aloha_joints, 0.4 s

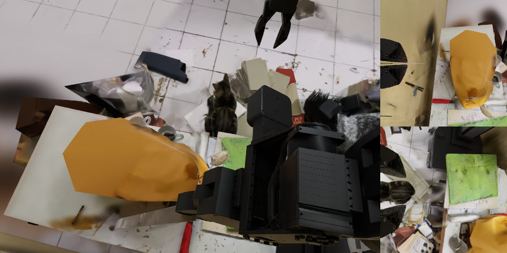R joints 13 -104 14 -63 -49 -44 81, 342 -544 308, 5 48 -87, 99 8 10, 49. L joints 27 166 66 -94 53 67 -65, 497 62 593, 43 8 -90, -90 4 -43, 2. Camera 481 103 1050, 7 -38 -92, -98 -19 0
[0.466, 2.895, 1.159, -1.647, 0.920, 1.163, -1.135, 0.02, 0.228, -1.824, 0.253, -1.105, -0.858, -0.775, 1.417, 0.53]

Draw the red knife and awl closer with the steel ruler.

[0.627, 2.843, 1.263, -1.771, 0.977, 1.312, -0.767, 0.00, 0.228, -1.824, 0.253, -1.105, -0.858, -0.775, 1.417, 0.54]
